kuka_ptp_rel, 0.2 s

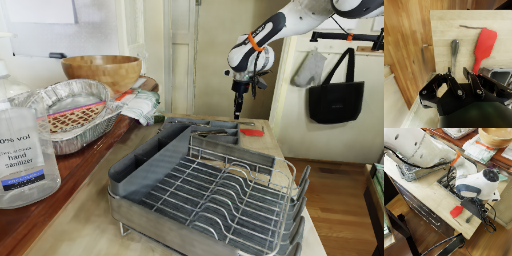R joints -31 50 -6 -82 8 133 -57, 587 -419 41, 1 2 -100, -28 96 1, 40. Camera 381 608 451, 35 -84 -43, -92 -40 3

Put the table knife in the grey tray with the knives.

PTP_REL {A1 -0.12, A2 -0.07, A3 0.15, A4 -0.18, A5 -0.32, A6 0.25, A7 0.16}
GRIP(40.5)
